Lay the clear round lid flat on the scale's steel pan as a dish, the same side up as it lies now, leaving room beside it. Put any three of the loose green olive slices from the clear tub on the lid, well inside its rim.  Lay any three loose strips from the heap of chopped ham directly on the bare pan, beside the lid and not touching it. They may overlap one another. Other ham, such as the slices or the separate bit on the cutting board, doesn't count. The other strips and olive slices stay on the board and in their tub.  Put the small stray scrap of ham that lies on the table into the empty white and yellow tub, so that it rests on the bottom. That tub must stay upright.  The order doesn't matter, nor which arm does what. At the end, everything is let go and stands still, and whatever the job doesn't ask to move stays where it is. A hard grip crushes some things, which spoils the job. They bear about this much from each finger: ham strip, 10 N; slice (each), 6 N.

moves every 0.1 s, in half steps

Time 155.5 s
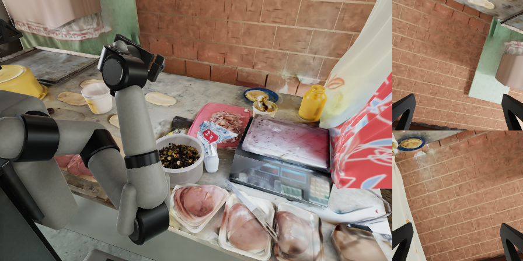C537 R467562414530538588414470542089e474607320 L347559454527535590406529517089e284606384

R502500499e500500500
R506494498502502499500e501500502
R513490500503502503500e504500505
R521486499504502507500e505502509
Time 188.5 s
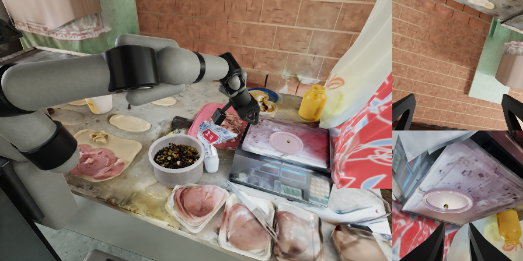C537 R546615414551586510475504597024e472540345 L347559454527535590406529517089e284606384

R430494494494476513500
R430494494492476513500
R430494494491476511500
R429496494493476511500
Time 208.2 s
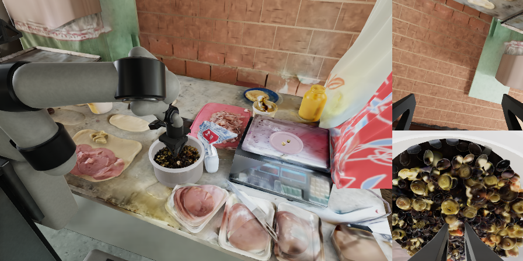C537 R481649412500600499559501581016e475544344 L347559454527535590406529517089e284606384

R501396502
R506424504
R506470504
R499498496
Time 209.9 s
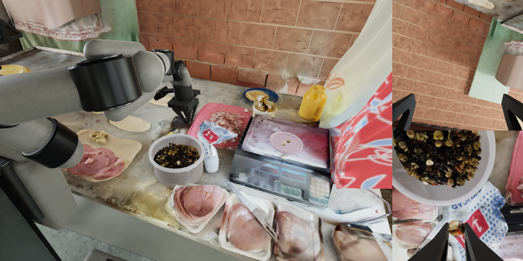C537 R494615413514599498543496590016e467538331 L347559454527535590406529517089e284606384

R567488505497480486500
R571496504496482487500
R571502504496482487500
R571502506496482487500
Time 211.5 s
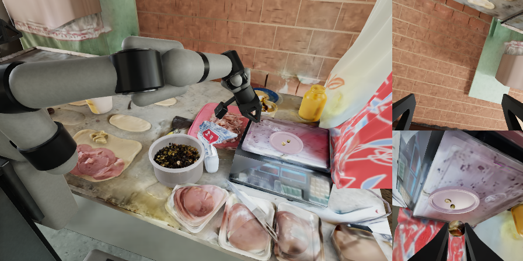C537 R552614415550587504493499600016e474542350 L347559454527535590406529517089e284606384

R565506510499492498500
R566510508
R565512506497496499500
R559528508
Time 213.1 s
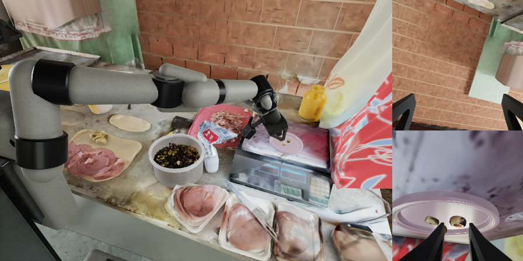C537 R576636418551586505487501599025e481565377 L347559454527535590406529517089e284606384

hold
R498484501
R496470499
R494442502
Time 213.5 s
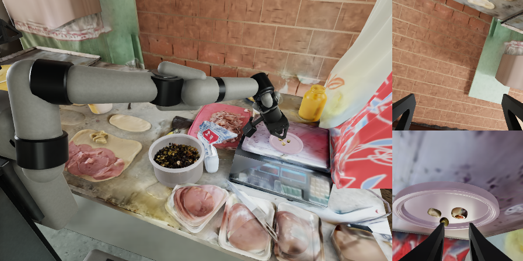C537 R576632417551586506488501599025e481563377 L347559454527535590406529517089e284606384

R492424503
R492446509
R498476507
R498504501
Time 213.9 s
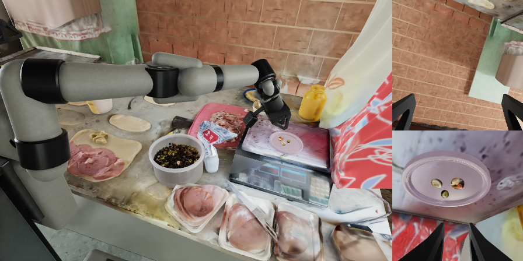C537 R575623418552585507488499599025e479558377 L347559454527535590406529517089e284606384

R497508497
R497504499
hold
hold
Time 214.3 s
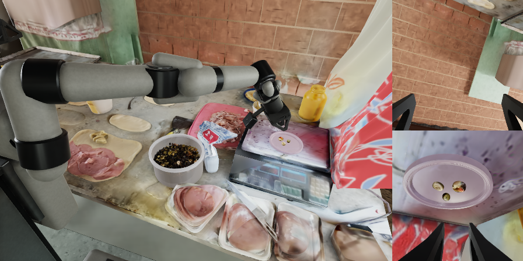C537 R575624418552586506488500599025e479559377 L347559454527535590406529517089e284606384

hold
hold
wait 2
R478502518501508504513
R457504535503514508513
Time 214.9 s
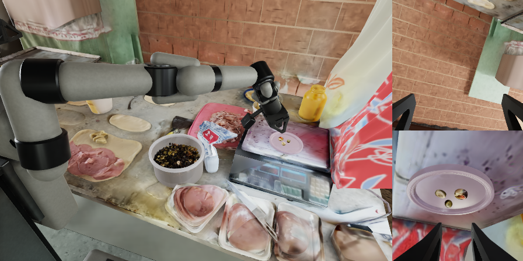C537 R572626417549587503492501600033e478559378 L347559454527535590406529517089e284606384

R446496560505516509508
R444490565505516509500
R448496551503518508500
R449500544503518508500
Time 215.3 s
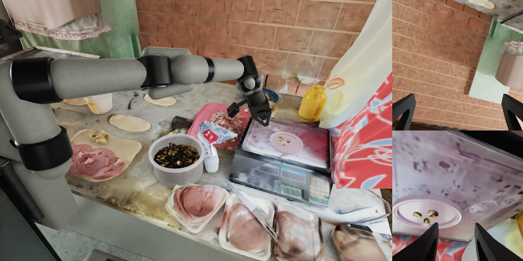C537 R561626430543590500504499600037e475556379 L347559454527535590406529517089e284606384

R451500542503518509500
R453498541501520510500
R451500542501520508500
R443504551501518510500e494494508
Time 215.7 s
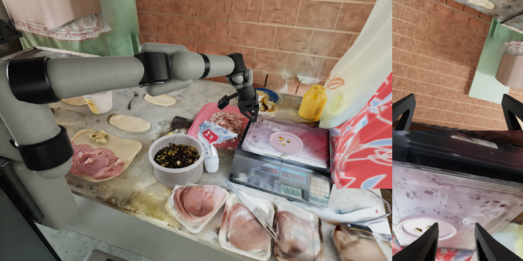C537 R552627436537593494518499598037e474554380 L347559454527535590406529517089e284606384

R442510553504516511500
R449518544504520511500
R458540531501520510500
R461558528499516509500
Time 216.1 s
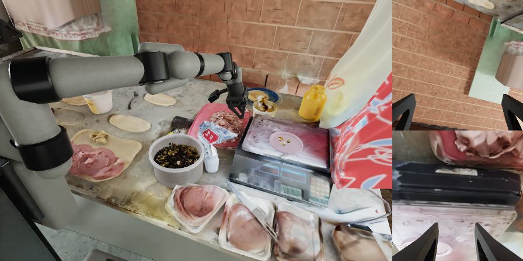C537 R543631445531595492530498595037e472555383 L347559454527535590406529517089e284606384

R470570518499512509500
R478574511501510508500
R494546502501508504500
R498538501501508502500
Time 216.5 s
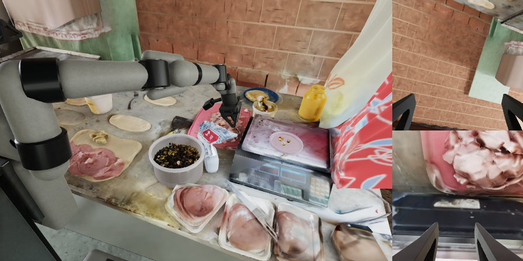C537 R538643447526596489535501594037e472561387 L347559454527535590406529517089e284606384

R499536504501508504500
R497540505501506504500
R491536503
R496528501
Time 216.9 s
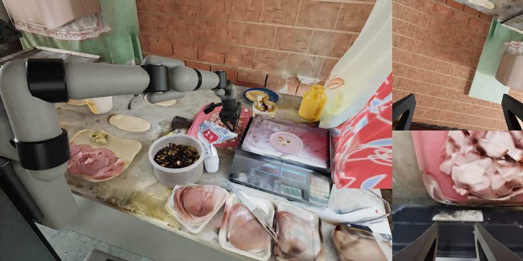C537 R538649448524596489538502592037e472565390 L347559454527535590406529517089e284606384

R503520501
R504518499
R499522498
R500518500
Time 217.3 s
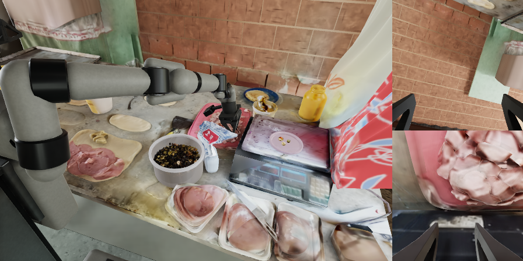C537 R538652448524596489539501592037e471567391 L347559454527535590406529517089e284606384

R502516499
R502516499
R500514500
R500510500
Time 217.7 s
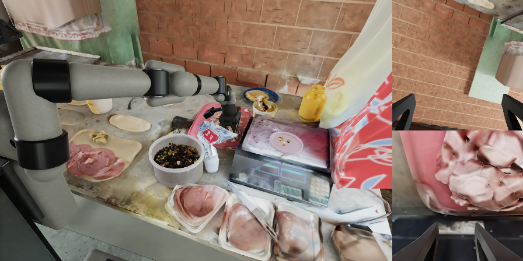C537 R538654448524596489539501592037e471569392 L347559454527535590406529517089e284606384

R501504502
hold
hold
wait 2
R501522502
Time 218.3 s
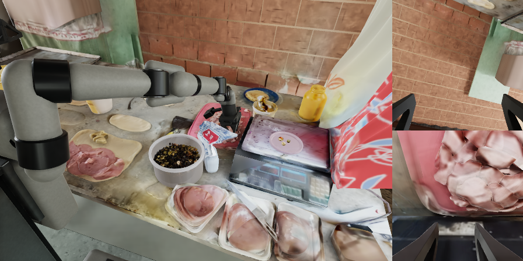C537 R539655448524596489539500592037e471570393 L347559454527535590406529517089e284606384

R501542504
R497552503
R492548503
R493532504
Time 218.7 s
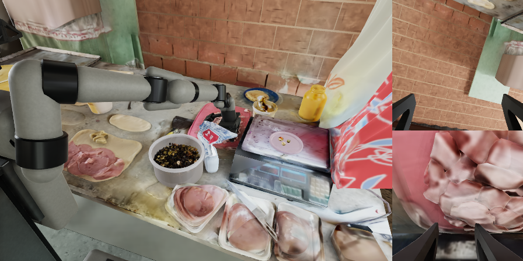C537 R539662449524596489539500592037e469575397 L347559454527535590406529517089e284606384

R497522503
R499512503
R499508498
R499504498500502500487
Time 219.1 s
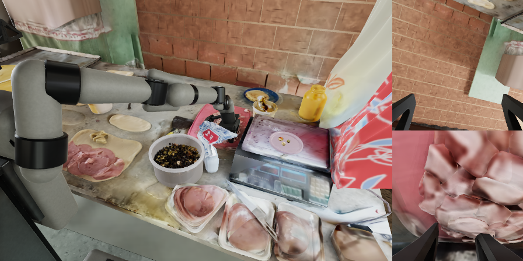C537 R538665449524596489539500592034e468577398 L347559454527535590406529517089e284606384

R500502500500502500487
R500500500500500500492
hold
hold
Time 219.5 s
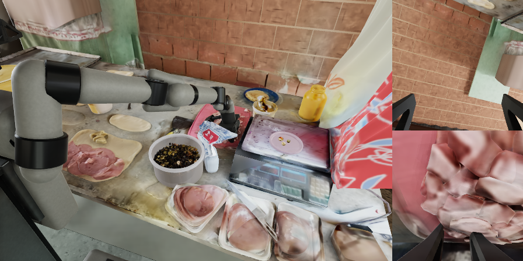C537 R539665449524596489539500592026e468577398 L347559454527535590406529517089e284606384

hold
R500484500
R500470500
R503432503
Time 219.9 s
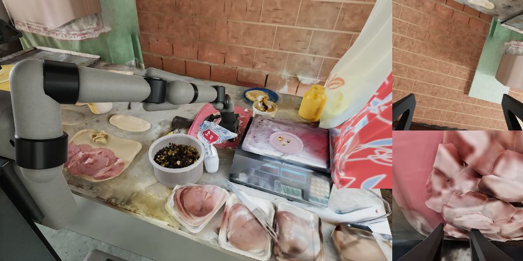C537 R538663449524596489539501592026e468575397 L347559454527535590406529517089e284606384

R504396505
R506374506
R513374500
R513424496
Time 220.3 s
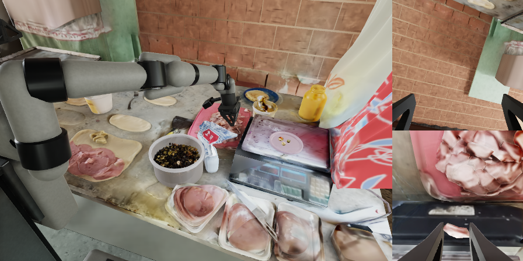C537 R538642450524597490538500592026e469563392 L347559454527535590406529517089e284606384

R508472497
R501502496
R499504496
hold
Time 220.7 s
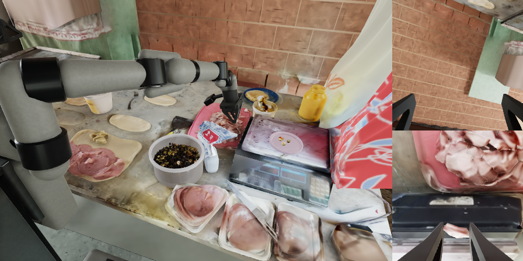C537 R539640450524596490539500592026e470561390 L347559454527535590406529517089e284606384

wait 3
R509468489499488498500
R518438479501476496500
R539436466502472493500
R558452453504476492500
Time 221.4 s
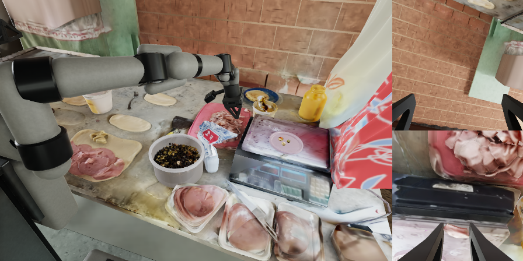C537 R541632446527596494523500597026e471557386 L347559454527535590406529517089e284606384

R556486446500478494500
R549500446499478496500
R548504448499476496500
R550502447501478496500
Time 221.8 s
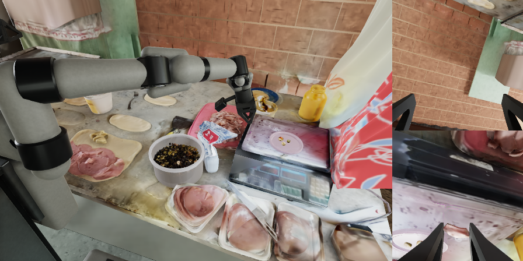C537 R551631436531595498506501600026e473558383 L347559454527535590406529517089e284606384

R544512454501482496500
R535522461499484498500
R518536477500490500500
R501544491
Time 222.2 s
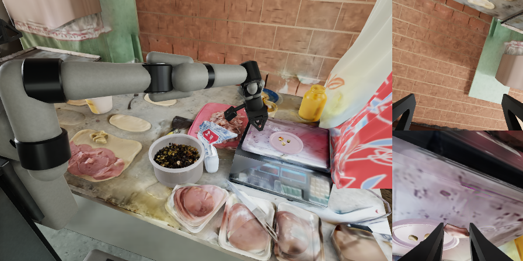C537 R558634428533594501497500600026e475561385 L347559454527535590406529517089e284606384

R493532504501498502508e506510494
R496510508500500500508e506500492
R500500500500500500506
R508494491
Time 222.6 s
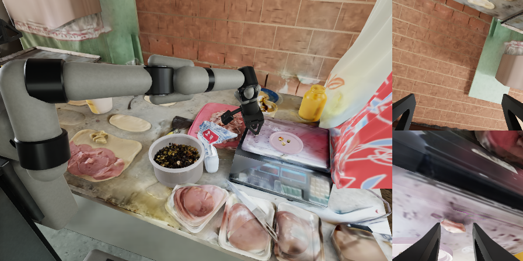C537 R556638430532595501495501600032e475563385 L347559454527535590406529517089e284606384

R506494494
R504496499
R499482503
R494470502
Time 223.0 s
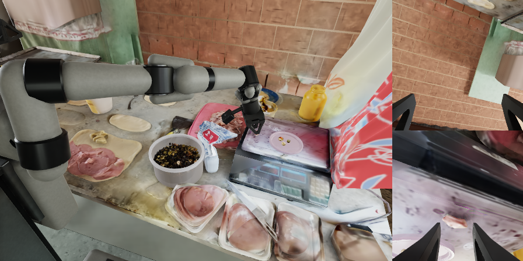C537 R556636430532595501496500600033e475562384 L347559454527535590406529517089e284606384

R489446504
R485432507
R492450507
R501476502
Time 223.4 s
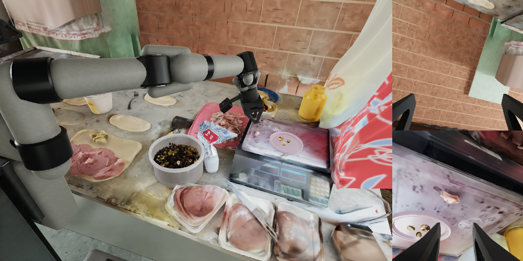C537 R554626432533595502495499600033e474555380 L347559454527535590406529517089e284606384

R501502496
R500506494
R501506496
R501504497
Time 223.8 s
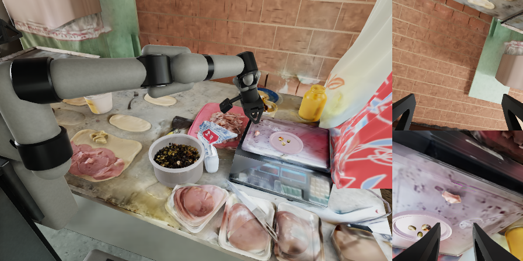C537 R554626431533595502496500600033e474555380 L347559454527535590406529517089e284606384

R499504498
hold
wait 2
R487500525501490497500
R475502551501480496500
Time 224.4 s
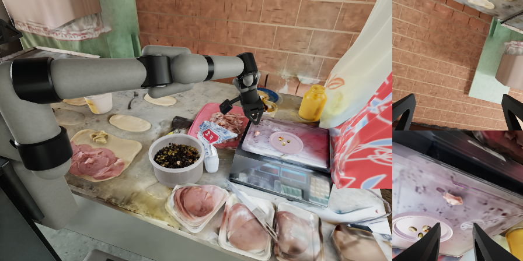C537 R553627432533594501494501600033e474556380 L347559454527535590406529517089e284606384

R466504568503474495500
R460502577503474495500
R462506570503474495500
R464512569503472495500
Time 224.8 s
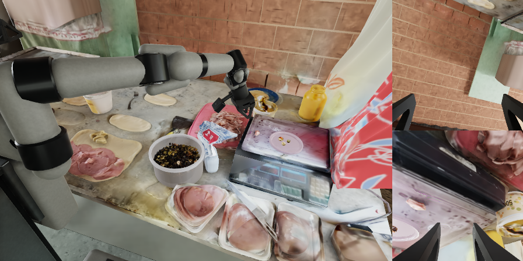C537 R547628444537593508476501597033e472557385 L347559454527535590406529517089e284606384

R465526565503474495500
R467540559503476497500
R472554547501480497500
R475562540501482497500
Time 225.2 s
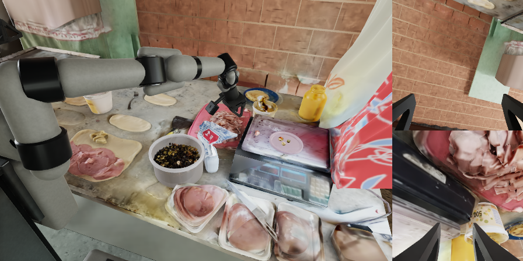C537 R541636455537591515461501592033e469561391 L347559454527535590406529517089e284606384

R484538527501488497500
R489534518502492499500
R492534520501492497500
R493538517501492497500
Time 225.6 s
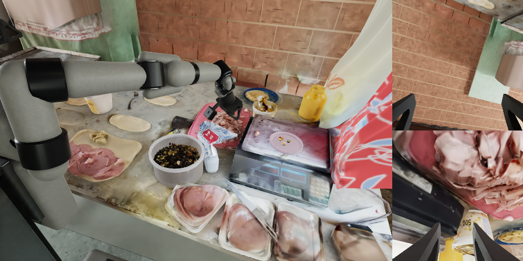C537 R540642458538591518455501589033e468565394 L347559454527535590406529517089e284606384

R488532515500492500500
R493524511
R499520503
R498522501
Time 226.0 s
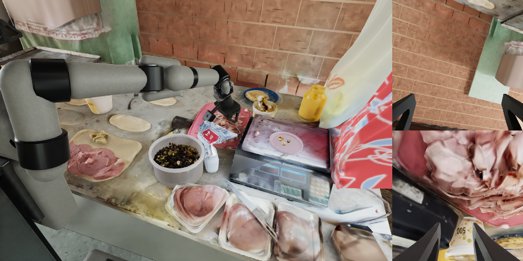C537 R539647460538591519453501588033e467568396 L347559454527535590406529517089e284606384

R497522503
R497520503
R497518503
R497516505
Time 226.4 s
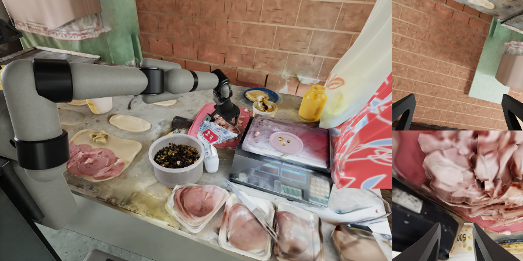C537 R539650460538591519453501588033e467570397 L347559454527535590406529517089e284606384

R499514504
R499508503
R500506500
hold
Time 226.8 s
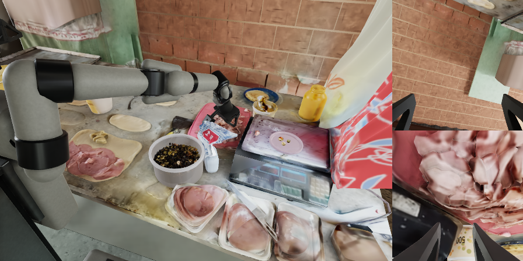C537 R539652460538591519453501588033e467570397 L347559454527535590406529517089e284606384

hold
hold
hold
R501520502
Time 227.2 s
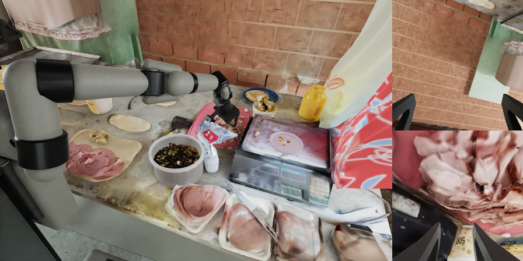C537 R539652461538591519453501588033e468571397 L347559454527535590406529517089e284606384

R501540502
R499550498
R497546497
R506528494
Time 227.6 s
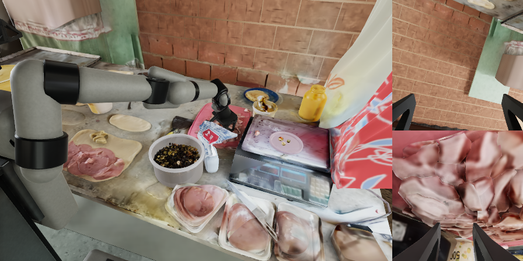C537 R537660462537591521452499588033e470575397 L347559454527535590406529517089e284606384

R508518493
R504512494
R501508496
R501504497498500501485
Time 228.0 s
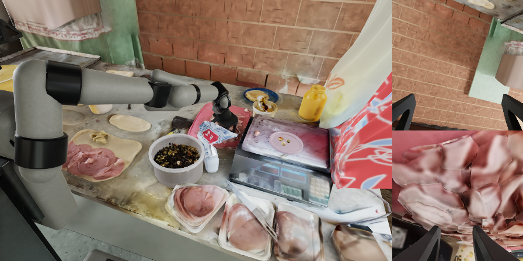C537 R538661462537591521452499588030e471576396 L347559454527535590406529517089e284606384

R501502497500500500485
R499504496500500500491
hold
hold
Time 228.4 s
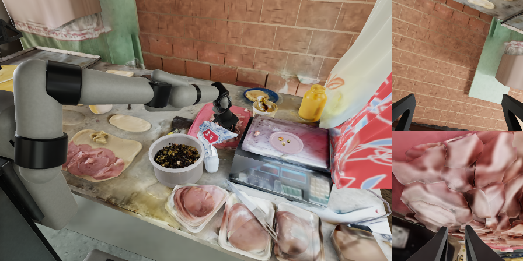C537 R539661462537591521453499588017e471576396 L347559454527535590406529517089e284606384

hold
R500486500
R502470499
R504430501
R506396504
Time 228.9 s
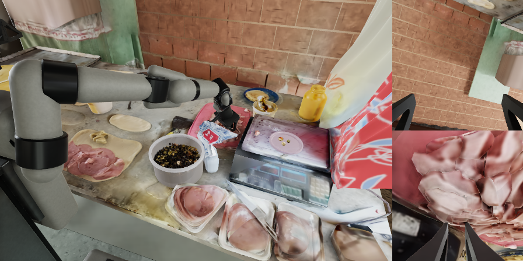C537 R539656459537591518453502588017e469573396 L347559454527535590406529517089e284606384

R507372515
R506374513
R505426503
R504470499e507484489
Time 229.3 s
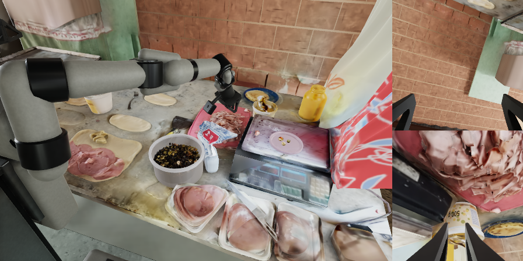C537 R539636463537590522452499588017e467563396 L347559454527535590406529517089e284606384

R504502492e509498491
R503500495
R503500497
hold
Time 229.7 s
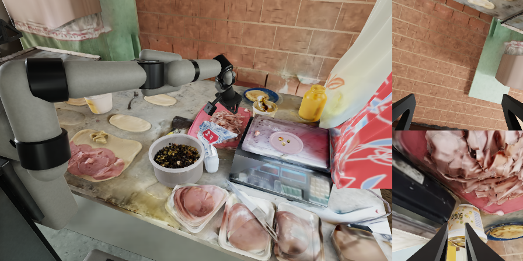C537 R539637462537591521452499588017e468563395 L347559454527535590406529517089e284606384

hold
hold
hold
hold
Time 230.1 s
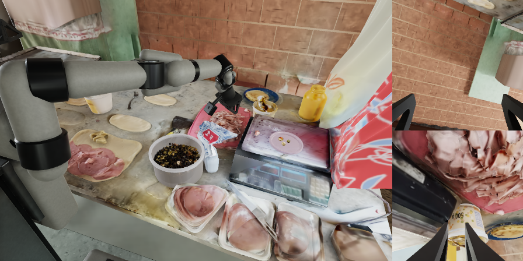C537 R540637461537591520453500588017e468563395 L347559454527535590406529517089e284606384

hold
hold
R498528501498500501516
R498554501500500500516
R497552497498500501510
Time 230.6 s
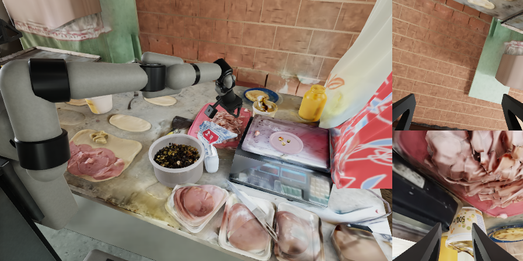C537 R540642460538591519453501589031e469565395 L347559454527535590406529517089e284606384

R496548499
R496538506
R494540506
R494536502
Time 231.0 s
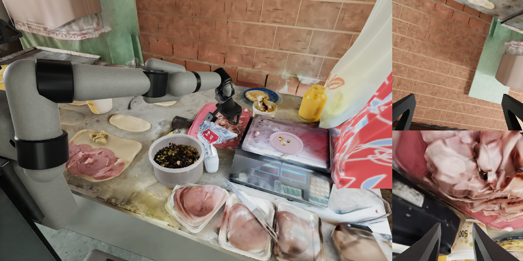C537 R540650460538591518454501589032e470569396 L347559454527535590406529517089e284606384

R495528504
R497522503
R497518503
R495520504
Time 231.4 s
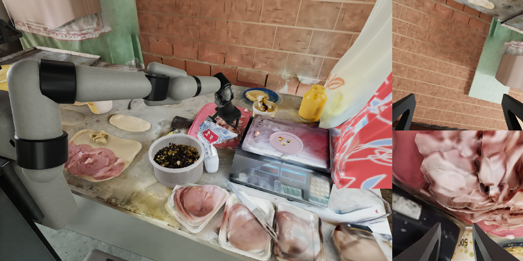C537 R540653460538591518454501589032e470572396 L347559454527535590406529517089e284606384

R497518505
R497518505
R498518501
R498514501
